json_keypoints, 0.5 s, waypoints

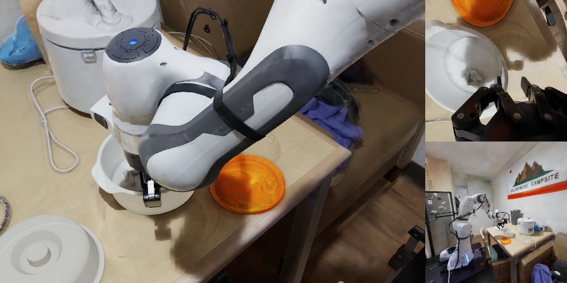R 567 238 101, 10 -6 -99, -81 58 -12, 43. Camera 121 508 758, 51 -47 -72, -68 -73 0
{"arm": {"points": [555.1, 245.4, 220.1, 592.4, 219.5, 104.6, 541.4, 256.2, 97.3]}}

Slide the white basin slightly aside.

{"arm": {"points": [562.6, 242.8, 194.5, 602.8, 215.2, 80.3, 550.9, 251.1, 71.2]}}
